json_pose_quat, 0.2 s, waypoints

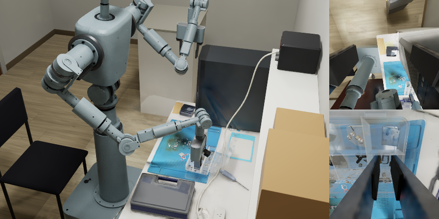R 505 -103 27, 0 0 -100, 1 -100 0, 17. L 267 484 313, -3 -2 -100, 100 -3 -3, 88. Camera 836 -1473 1315, -28 77 -56, 94 34 0
{"right": {"position": [0.505, -0.103, 0.027], "rotation": [0.002, 1.000, 0.005, 0.002], "gripper": 0.017}, "left": {"position": [0.267, 0.484, 0.313], "rotation": [0.004, -0.718, -0.696, 0.017], "gripper": 0.088}}

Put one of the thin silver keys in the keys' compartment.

{"right": {"gripper": 0.026}, "left": {"position": [0.267, 0.484, 0.312]}}
